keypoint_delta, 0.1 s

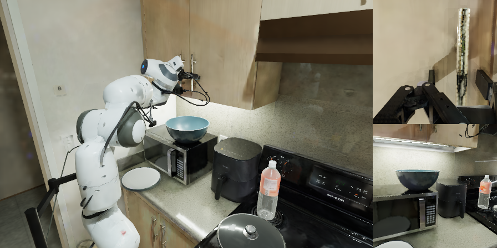R 47 143 1193, 70 22 68, -70 1 71, 57. Camera 858, 0 33 94, 100 0 0

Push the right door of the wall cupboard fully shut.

R487497485496502502503501497
